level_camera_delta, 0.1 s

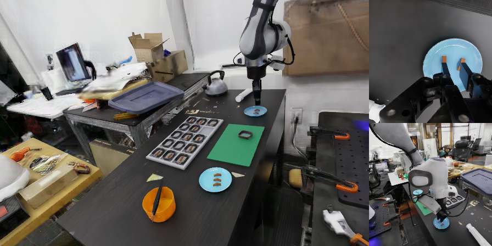R 252 393 806, 1 100 -1, -33 0 -94, 21. Camera 450, -10 47 88, 98 22 0

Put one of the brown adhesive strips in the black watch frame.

R497513510500502501501
